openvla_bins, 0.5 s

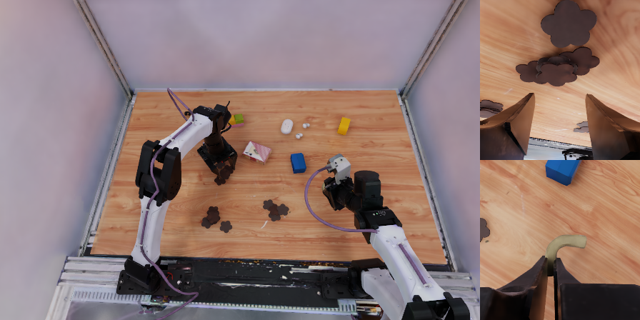R 269 96 940, -37 -31 88, 86 -47 19, 9. L -52 36 1071, 11 57 82, 82 -51 25, 52. Camera 973, -5 -51 -86

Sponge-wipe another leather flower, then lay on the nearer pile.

128 128 128 127 127 128 0 175 152 104 127 123 133 146
